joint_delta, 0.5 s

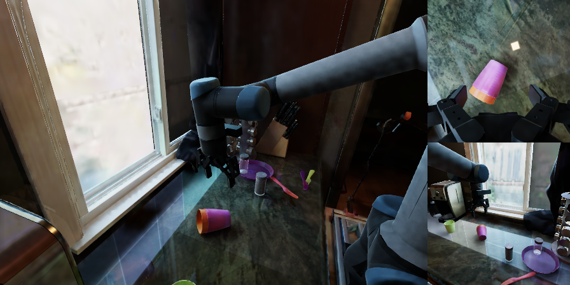R joints -189 -89 112 -107 -97 98, 453 32 188, -13 -10 -99, -95 29 9, 85. Camera 240 528 551, 39 -83 -40, -90 -43 1

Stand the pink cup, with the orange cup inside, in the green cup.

R545597492442475763500
